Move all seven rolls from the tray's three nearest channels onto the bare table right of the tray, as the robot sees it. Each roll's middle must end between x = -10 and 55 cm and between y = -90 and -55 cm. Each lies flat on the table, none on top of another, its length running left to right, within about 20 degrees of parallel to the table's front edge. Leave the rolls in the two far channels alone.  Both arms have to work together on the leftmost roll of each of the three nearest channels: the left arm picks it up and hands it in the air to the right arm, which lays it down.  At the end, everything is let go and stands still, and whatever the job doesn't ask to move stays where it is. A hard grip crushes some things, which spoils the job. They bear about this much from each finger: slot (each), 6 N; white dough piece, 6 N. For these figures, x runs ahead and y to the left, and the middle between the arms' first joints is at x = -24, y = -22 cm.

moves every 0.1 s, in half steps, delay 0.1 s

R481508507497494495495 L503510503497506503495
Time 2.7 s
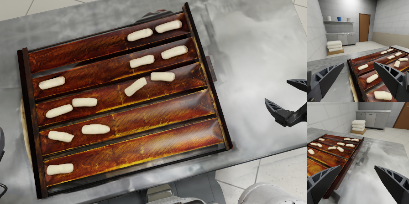C576 R589673299449557564580504561089e615641181 L388670276515526595599499485090e438693183

R464516514497488491495 L506520506494512506495
R427530525493478483495 L512540514486524512495e449470461
R401542534488470477495 L517554518481532515495e429456453
R379548539487462475495 L521568519475536519495
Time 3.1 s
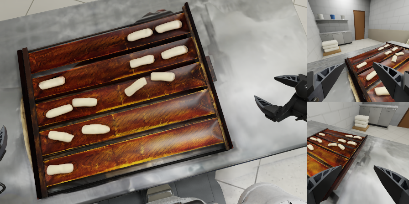C576 R580677304449565557574500568084e620639191 L390675279524532592596504473084e432690180

R376550541488460473495 L521570521474538521495
R374552540488460473495 L522568524475540519495e413438491
R376550543486462472495 L519564525475540519495e408428498
R376550543486460471495 L519570519473540521495
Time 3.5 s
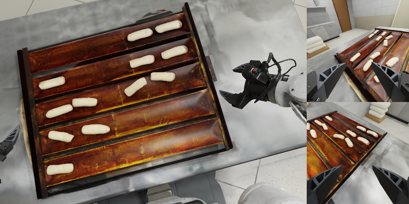C576 R556687312451579537554495584078e629634223 L394688283541551576584510447077e416679177

R377550543488460471495 L521566521474540521495
R379554544486462471495 L521558526476540522495e424426543
R382558543486462471495 L523554526478540523495e427418553
R388562536488462473495 L522554524476540524495
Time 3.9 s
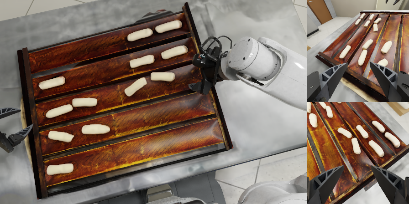C576 R532698321461591517528495596071e618626263 L400702288551569552564510424070e402667184

R399568533488466473495 L527550527476540522495
R428556523490474478495 L527536534481538521495
R451542516494482486495 L530528537484536518495e492486592
R479524508498492493495 L530518532490526512495e495482570
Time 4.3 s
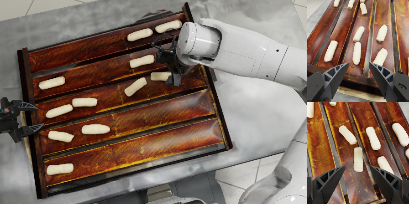C576 R515709327474597502507500600065e595622286 L405714291550583524539502408063e396660199

R493510502499498497495e481480509 L518510524493518510495
R502502501500500500495e491478501 L508502513496510505495
R503498503503500499495 L508498509500504500495
R500500500500500500495 L501498503502500501495
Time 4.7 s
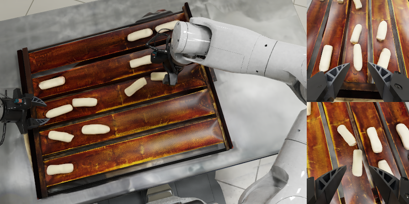C576 R513711328476597501505500600059e590620289 L409717295548587514529500404056e395659209

R501500498500500500495 L502500501500500500495
R500500500500500500495
hold
hold
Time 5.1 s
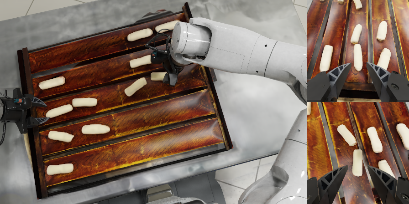C576 R513711328476597501505500600053e590620289 L409716295548587514529500404051e395659209

hold
hold
R496514501 L501514503500496500500
R491528501500502500500 L503528505500490500500
R490540499500504500495 L511542504500492500495
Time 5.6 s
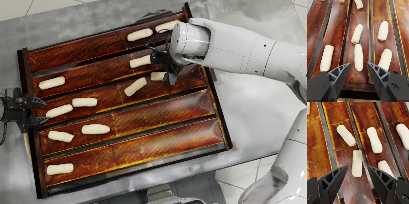C576 R512713328476597501505500600052e589620289 L409718296547587516531500405051e395659209

R488540498500504500495 L518544502500498500495e496494499
R489534496498502499495e478504510 L520536502500502500495e493488502
R490528499498500499495e479496508 L508526500499502502495
R499514502501500498495 L501510504500500500495
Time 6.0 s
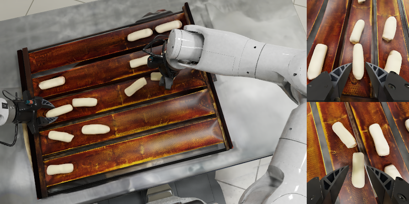C576 R510720327475597501507500600046e586623290 L413725296547587516532500405044e396659208

R502506501500500500495 L499504502500500500495
R502502501500500500495 L500500500500500500495
R503502499500500500495 L500500500500500500495
R503502499500500500495 L500500500499500502495
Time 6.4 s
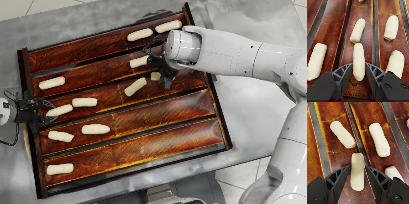C576 R510721328476597502507500600040e585623291 L413726297548586516533500405037e396659209

R503502499500500500495 L498502499499500502495
R501502496498500499495 L500500500500500500495
R501502496498500499495 L498500499500500500495
R501502496498500499495 L500500500500500500495
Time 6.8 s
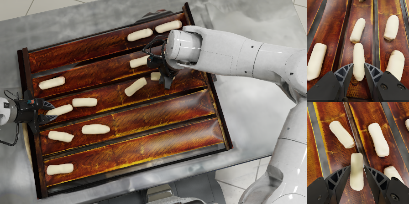C576 R510721328475597502507499600036e585623291 L413726296547587516533500405031e396659209

R501502496498500499495 L500500500500500500495
R499502496498500499495
R499502496500500500495
R499502496500500500509
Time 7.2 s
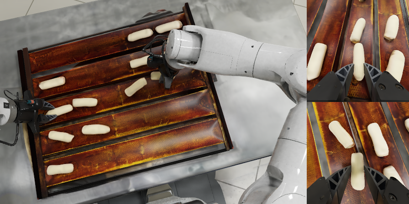C576 R510721329476597502507499600032e585623291 L413726296547587516533500405028e396659209

R499502496498500499495
R499502496498500499495
R499486496498500499495 L500484500500500500495
R499470496500500500509 L500468500500500500509
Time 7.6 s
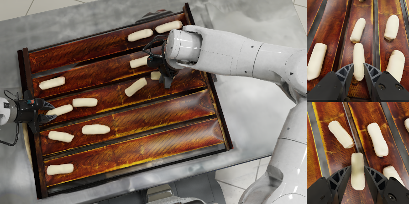C576 R510721328476597502507500600032e585622291 L413726296547587516533500405028e395659209

R498440499 L497440501e481462494
R498418514 L497422503e477452493
R495424517e503448490 L491430503
R495442515e496452492 L495448503
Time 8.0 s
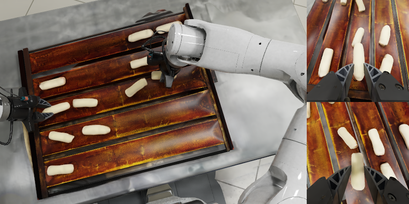C576 R510710326476597500507502600031e587618290 L413715296548586516533499405028e393653208

R500470513 L498474499
R499486510 L499488502
R497494510
R496494511
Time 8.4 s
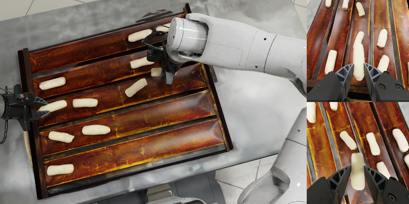C576 R510706326476597500507501600031e587613289 L413710297547587516533500405028e392651208

R496494511
R498494512
R499494510
R498496508
R499498504
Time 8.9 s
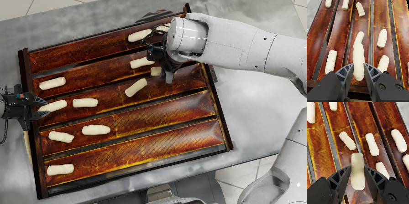C576 R510705327476597501507500600031e587612289 L413710297547587516532500405028e392651208

hold
hold
hold
R518496508500496500500 L517494499
R538492514499494502500 L537486497501500498500
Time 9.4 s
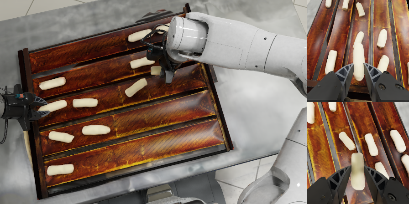C576 R510705328476597502506500600031e588612288 L413710297547587516533500405028e392651208

R581490530499494502500 L571478495503504497500
R609488539499492502500 L595474492502504494500
R628488546499492504500 L617474488502506494500e497490497
R632490548499490504500 L623476488502506494500e499494504
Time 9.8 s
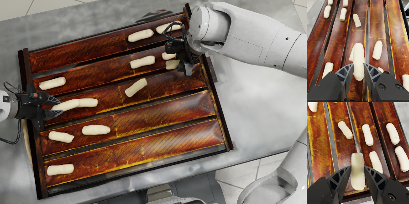C576 R526702333473596500498500600031e595610284 L429705296550585517532500405028e392651207

R636494549499490502500 L628480488502508494500
R636494549499490502500 L630482493504508493500
R634502548499490504500 L637490491502508492500
R636510549499490504500 L638496489502508492500
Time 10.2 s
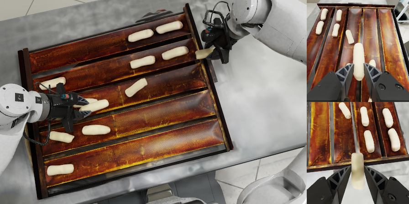C576 R552700343471596496487500599031e602612279 L454700294554583516529500404028e393653209

R622550540499492502500 L638500489502508492500
R606582535499494502500 L638500489502508492500
R568612517 L633502489502508492500
R537622509 L626500491502506492500
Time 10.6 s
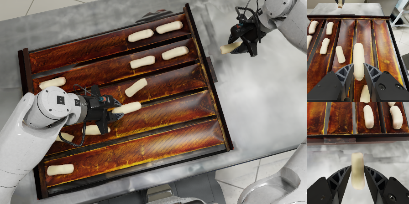C576 R574711351468595494480499598031e601619282 L480700292558580515525500403028e399661217

R510602501 L594498494502504494500
R504576499 L569498494501506496500
R500548500 L532498499
R501538498 L513500500
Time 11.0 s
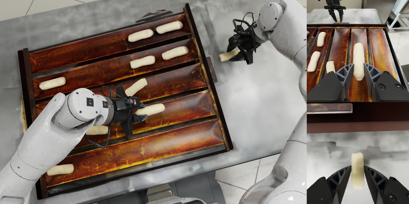C576 R576730351469595494480500598031e595629286 L496700291561578514522499403028e405668224

R500518500500500500520
R498508499500500500520
R499500502500500500512
hold
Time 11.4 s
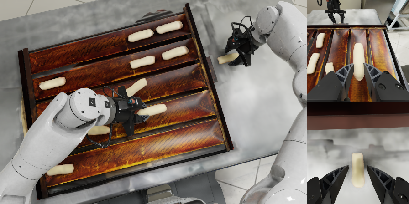C576 R576733351469595494480500598049e594632287 L497700291561578513522500402028e406668225

hold
hold
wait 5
R500482500
R500464500
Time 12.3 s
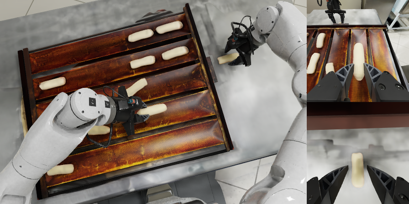C576 R576733351469595493480500598050e594631286 L497700291561578514522500402028e406668225

R502426501499500502500
R503400499498500506500
R501378504501500509500
R499374502501500511500
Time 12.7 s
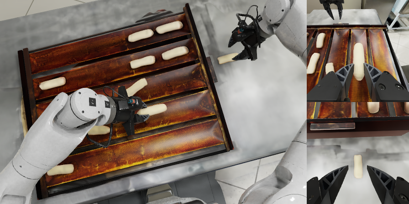C576 R576717351467594492480501598050e598624284 L497700291561578514522500402028e406668225

R483374488501498511500
R466380475498498512500
R438410449498498512500
R420436433500498513500
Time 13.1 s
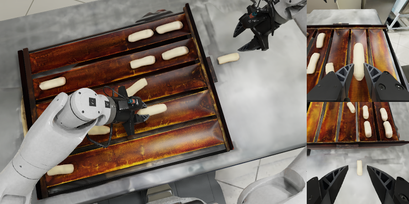C576 R571693347460591491479501598050e605615277 L497700291561578514522500402028e406668225

R409470417498496512500
R405488414499498510500
R403500409497498510500
R402500411499496510500
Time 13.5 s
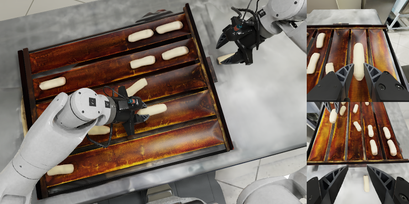C576 R553687332453588490479500598050e613613268 L497700291561578514522500402028e406668225

R402498411499496510500
R402496411499496510500
R402496411499496510500
R402498411499498510500
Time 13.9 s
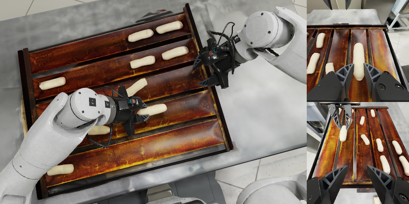C576 R533687314448584488478500598050e617614264 L497700291561578514522500402028e406668225

R409500415497498510500
R414500419498496508500
R437500440498496506500
R457500455
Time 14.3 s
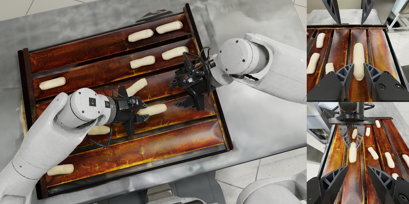C576 R516687299442581487477500597050e616615266 L497700291561578514522500402028e406668225

R479500481
R492500491
hold
hold
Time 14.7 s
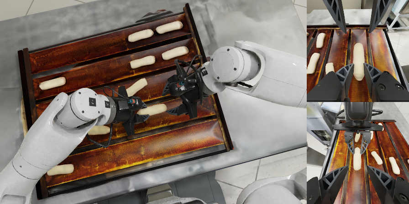C576 R512687295442580485476501597050e615614267 L497700291561578514522500402028e406668225

hold
R490518497
R482536492502504501500
R471548485500502500495
R466550483498500499495
R472540489498498499495
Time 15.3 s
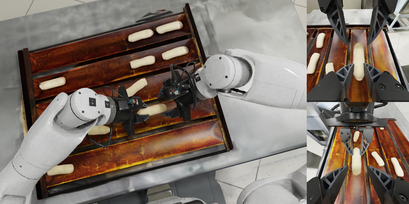C576 R507694294441580488479499598048e612615270 L497700291561578514522500402028e406668225

R479530493498498499495
R488514498500500500495
R496504499500500500495
R499500502500500500495
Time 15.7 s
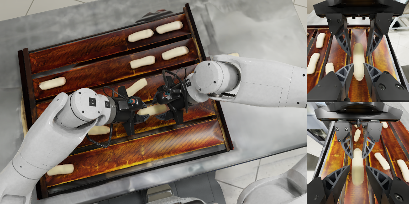C576 R504699292442580487478500598041e608615275 L497700291561578514522500402028e406668225

R500500500500500500495
R500500500500500500495
R500498500500500500495
R500498500500500500495
